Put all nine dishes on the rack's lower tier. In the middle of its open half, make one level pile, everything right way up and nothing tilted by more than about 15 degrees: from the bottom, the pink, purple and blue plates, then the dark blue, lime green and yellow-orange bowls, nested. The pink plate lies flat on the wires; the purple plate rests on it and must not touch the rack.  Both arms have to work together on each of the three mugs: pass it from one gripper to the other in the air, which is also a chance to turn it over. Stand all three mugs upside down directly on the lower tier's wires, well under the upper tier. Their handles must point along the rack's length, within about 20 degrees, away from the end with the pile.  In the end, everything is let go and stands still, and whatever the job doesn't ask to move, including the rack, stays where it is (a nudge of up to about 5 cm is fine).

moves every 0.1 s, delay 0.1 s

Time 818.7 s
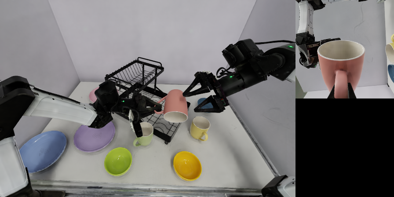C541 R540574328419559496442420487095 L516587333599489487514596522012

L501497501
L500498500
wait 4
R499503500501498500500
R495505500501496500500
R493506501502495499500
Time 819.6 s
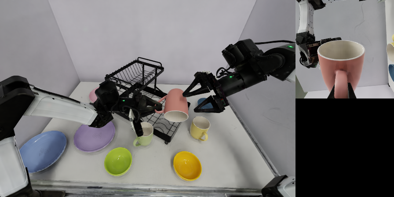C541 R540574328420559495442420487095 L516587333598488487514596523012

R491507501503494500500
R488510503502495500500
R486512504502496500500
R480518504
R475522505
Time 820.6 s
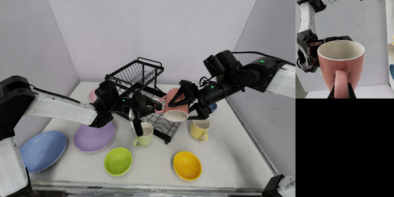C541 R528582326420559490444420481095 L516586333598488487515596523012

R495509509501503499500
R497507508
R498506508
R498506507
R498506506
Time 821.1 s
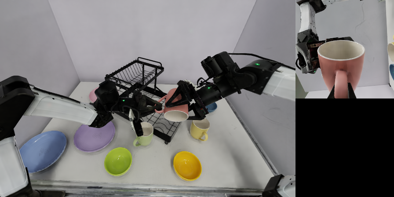C541 R527582327419558491444420481095 L516586333598488487515596523012

R499506505500501498460
R499505503500501499460
R499501501500500500460
R499500501500500501460
R499499501500500500460
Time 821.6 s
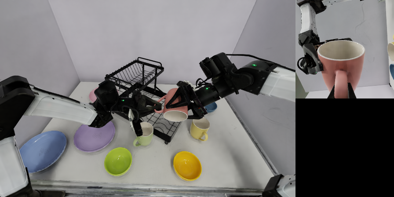C541 R527584328420560492442421482081 L516586333598488487515596524012

R499499500500500500460
R499500500
hold
R498497501501499502490 L500504501498500501536
R497494502502499503490 L500507501497500502536
R496491502503498504490 L500510501496500503532
R496483501506498506490 L500517501493500506500
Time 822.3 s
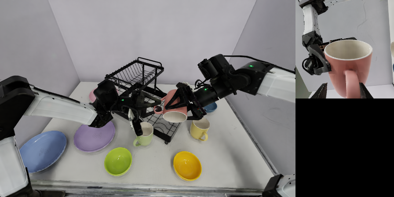C541 R527586328421561491441421485081 L516585333598486486517595526047

R496480501507498506490 L493518502493500507500
R496480501507498506490 L486518503493500507500
R496480501507498506490 L479519504493501507500
R496480501507498506490 L476515505494501506500
R497480501507498506490 L477511502495502505500
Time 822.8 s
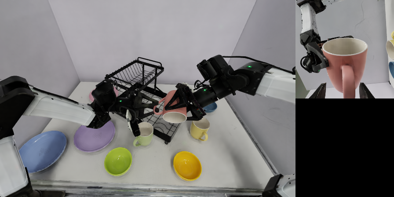C541 R527586328421561491440421484081 L512587335599487489515596525048

R497480501506498506490 L481510498494503504500
R497481500506498506490 L484511496494503505500
R498482500505498505490 L487512497493503505500
R498484499504498505490 L487512498493503505500
R499488499503498504490 L487512498493503505500
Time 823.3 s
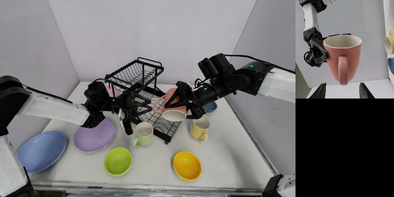C541 R526584329420559493443420482081 L507587336598487489516595527048

R498492499502498503490 L487512498492503505500
R499496500 L489512498492503506500
L492511497492503505500
L495511497492502506500
L497513497491502506500
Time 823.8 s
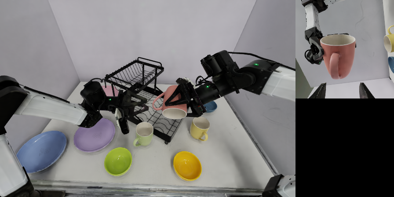C541 R526581328418557493446419478081 L504587336598486488517595528048

R501502501 L497513498491502506500
R500502501 L497514498491502506500
R500502501 L498514499491502506500
R500502500 L499511499493501505500
R500502501 L500507500495501504500
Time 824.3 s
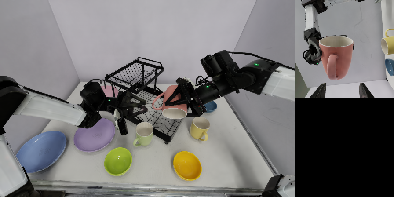C541 R526581328418557493446419478081 L503589336599489487514596522048

R500502500 L500504500497500502500
R500502501 L500502500
R500502500
R500502501
R500502500
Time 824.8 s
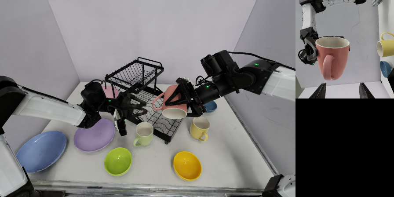C541 R526581328418557493446419478081 L502590335599491487512598519048

R500502501
R500505504502501498490 L501499500499498499500
R500508508504502497490 L502499500497497499500
R499517517511504495490 L503499499493493497500
R499525527518506493490 L505496498490490496500
R498534534523507491490 L506494498488487494505
R498541536525508490490 L509490496486486493505
R498542538527509489490 L510488497485485492506
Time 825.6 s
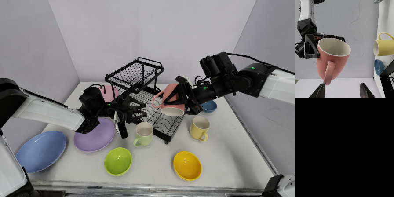C541 R525586335420560506442425468081 L503593334599489498511599507052

R498539541529509489490 L509489500484484491500
R498536544530510489490 L507489501484483490500
R498533545531510489490 L506490502484483490500
R499532545531511490490 L505489502484483490505
R500531545532511490490 L505487502484483489505
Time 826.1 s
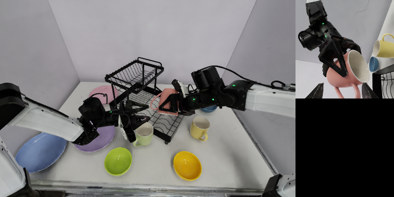C541 R524599346428564528432444453081 L506594332597486517516598488056

R500528544532511490490 L504487502484483488506
R501525545532512490490 L503488501483483488500
R500521545533512491490 L502490502483482488500
R501518544534513492490 L501490502483482488500
R501516544534513492490 L500489502484482487505
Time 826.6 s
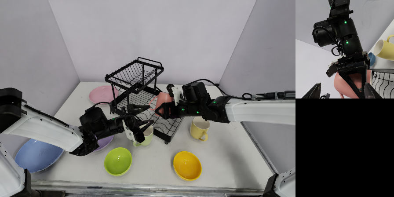C541 R522611357438560551424467444081 L509594330591485537527592472062

R501513543534514492490 L499489502484482487505
R499509544534514493490 L499490502484482487505
R498505543535514494490 L498491501483482487500
R498506541531513496490 L498492501483482487500
R497506539527513498490 L498493501483482487500
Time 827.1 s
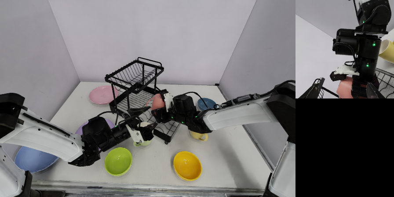C541 R519623370447548570418494443081 L510594328581486556542582461068

R494504540521511501490 L500494502483483487505
R490498543517510503490 L501493503483483487505
R487488545514509505490 L504492505483483486505
R489484547511509506490 L505493506483482486500
R491483547509508505490 L507495508484483487500
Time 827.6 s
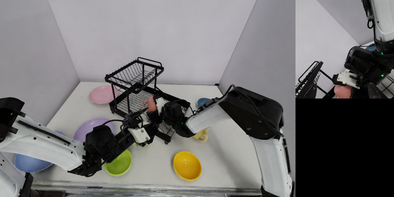C541 R511631381449540576417503444081 L510592328567489573559567455074

R495486545507508504490 L509500509486485490500
R501491534505508502490 L509504509489488493500
R502497527502507501490 L509507509491491496500
R502501521501506500490 L510507507493494497500
R501502520501506499490 L512504506495495497500
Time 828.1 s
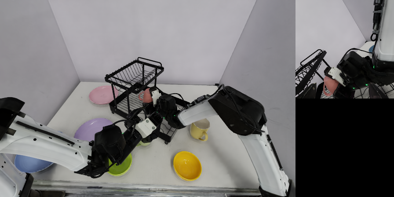C541 R507628393450534580416503446081 L512591332555494583571556457074

R503501519501506499490 L513503504496496497500
R505500518501506500490 L512504504497497498500
R507499514501506500490 L510503501
R507498514501506500490 L511502502
R507498514501506500490 L512501503
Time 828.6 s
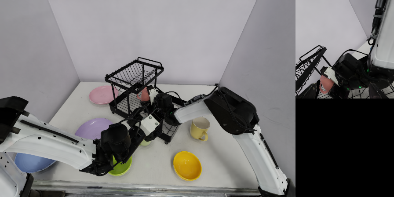C541 R505629396450534580416504446081 L513592334552496585574553457074

R505497515501506501490 L513500505
R506497515501506501490 L513501506
R507498513501506501490 L512501504
R509498510501506501490 L510501503
R510497509501506501490 L509501502
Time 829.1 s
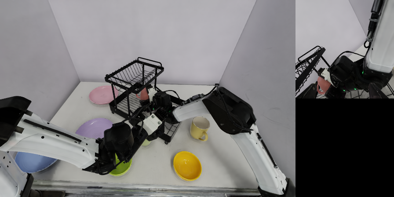C541 R503629399450535580416503446081 L515592334552496585574552457074

R510497508501506501490 L508500502
R509496508502506501490 L508500502
R509496508502506501490 L508500502
R508496507502505501490 L507500502
R507495506502505501490 L504500501
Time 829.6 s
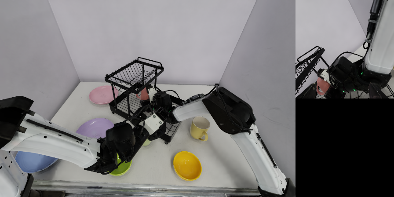C541 R504630399451535580415504447081 L516592335552496585574552457074

R506495505502504501490 L502500500
R503495503501503501490
R501495502 L501498499
R499496501 L501498499
R499497500 L501498499
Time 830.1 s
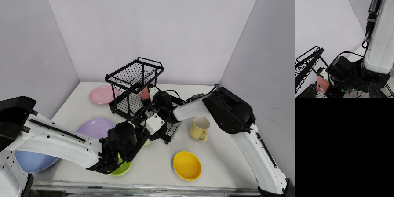C541 R506629401455534582413505450081 L517592335552496585574552457074

R498498499
R499498499
R499498499
R499498499
R499498499
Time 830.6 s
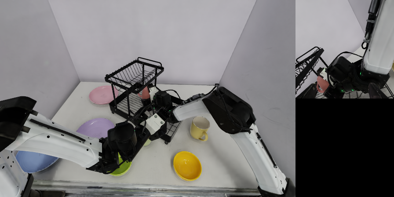C541 R506629401455534582413504450081 L517592335553496585574552457074

R499499499
R499499499
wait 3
R497504505
R495509511
R491516520501500500490
R490525527
R491531529
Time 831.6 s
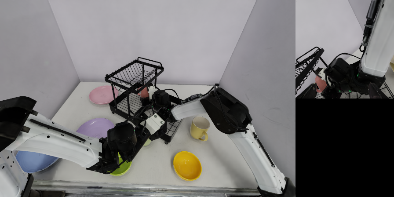C541 R502629405454530583413503451081 L517592335553495585574552457074

R493533528497500498490
R492526527497500497490
R490519525496500496490
R489514523496499496490
R489516521495498495490
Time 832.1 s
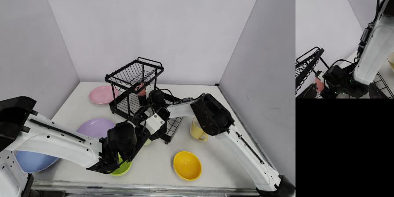C541 R498634417455527585412502453081 L517592335553495585574552457074

R493519516494498495490
R496521513494498494490
R500524506493499494490
R501523502494499494490
R502521499494499495490
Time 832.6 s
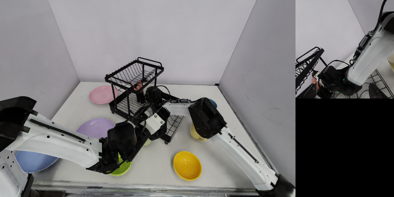C541 R496634422455528585412502453081 L517592335553495585574552457074

R501517499495499495490
R501516499496498496514
R501516499496499496510
R502517498496499496509
R503524497494499494500
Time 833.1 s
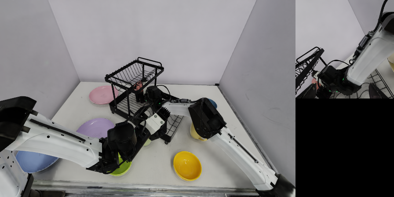C541 R495631423455525586412502453090 L517592335553495585574552457074

R506528490492499493500
R507525485492499493500
R511520476492499493500
R514510470492499493500
R516492463495499495500
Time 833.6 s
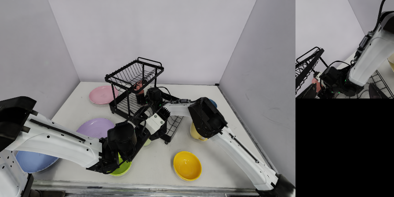C541 R498636419455530584412503453090 L517592335553495585574552457074

R519485459497499497500
R514491465497499497500
R512494462497499497500
R512498459497499497500
R516505450495499496500
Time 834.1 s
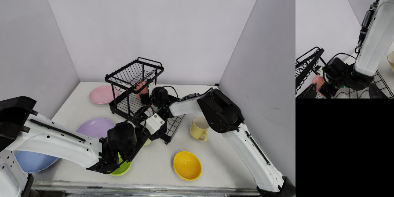C541 R504628409455529584412503452090 L517592335553495585574552457074

R522503451493500496500
R527500454492500496500
R527502462491501496500
R532505464489501495493
R536510465486502494493
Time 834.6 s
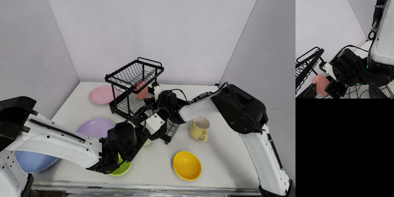C541 R512622396454531583413502451088 L517592335553495585574552457074

R537517466484501493495
R539516466480501491493
R544516467476501488493
R545521465474501486500
R547524461471500484494
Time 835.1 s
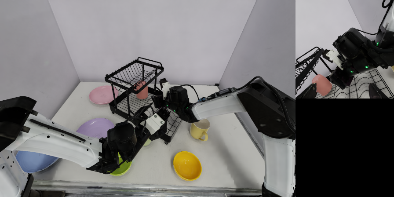C541 R523612389456539581412499453077 L517592335553495585574552457074

R548529458468499482494
R543538458468499482500
R546540456466499481493
R547537454466499481493
R542533457468499483495
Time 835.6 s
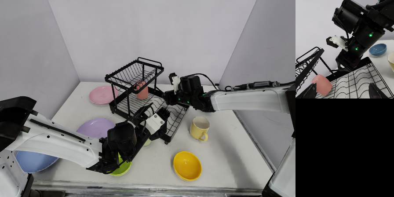C541 R534608383461556573411498454067 L517592335553495585574552457074

R544524457469499484494
R546521454469499484494
R542524455470499484500
R546523451469498483493
R547522449468498483493
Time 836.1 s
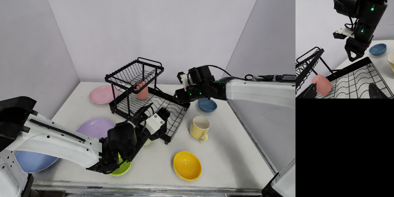C541 R548605377470575559410497457056 L517592335553495585574552457074

R543523450470497484500
R546520448468498484494
R547519444467497484494
R541519447469497485500
R544520444467497485494
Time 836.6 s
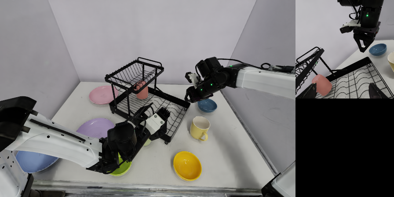C541 R560602371479588543409499458046 L517592335553495585574552457074

R546521440464497484494
R538521445467497486500
R538525445465498486500
R535532445463497486500
R532533447464497486500
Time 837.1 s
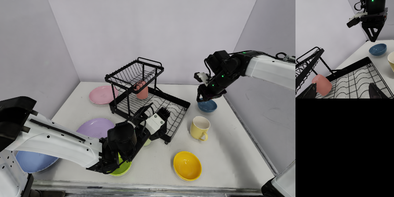C541 R571600364488596526409500459041 L517592335553495585574552457074

R527535451468498488500
R521534454472497490500
R517533458475497491500
R516534461476498492500
R516533462477498492500
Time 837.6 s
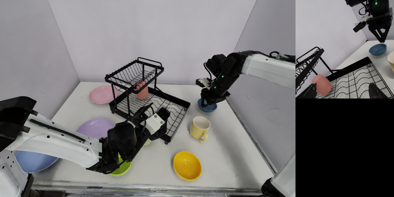C541 R575604362493599514409499458041 L517592335553495585574552457074

R515533462478498493500
R514533461479498493500
R513534462479498493500
R512534464480499494500
R511530467482499494500
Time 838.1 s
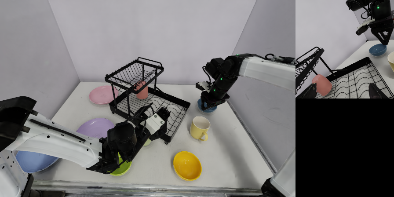C541 R576608360494599510409499458041 L517592335553495585574552457074

R511528467482499494500
R511525467483499494500
R511524467483499494500
R511524467482499494500
R511524467482499494500
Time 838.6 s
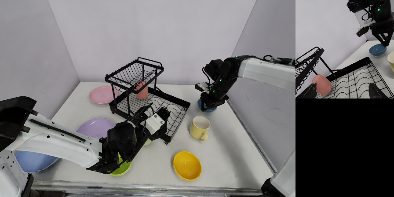C541 R576609360495599509409499458041 L517592335553495585574552457074

R510521469483499495500
R509515472486499495500
R507506478490499497500
R505500484493499498500
R504498489496499499500
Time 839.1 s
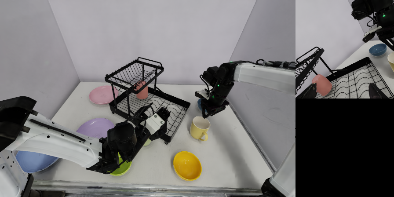C541 R578615354499600497409498458041 L517592335553495585574552457074

R503498493
R501498497
R500498500
R500498501
R500498502
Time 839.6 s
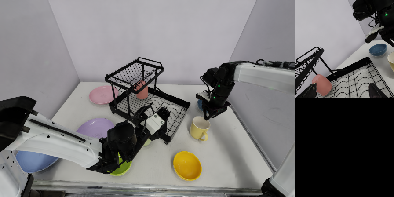C541 R578615352500600494410497457041 L517592335553495585574552457074

R500498502
R499498502
R499498501
R499498501
R499498501
R499498502
R499498502
R499499502
R499499502
hold
R499505502
R499510502
R499520501
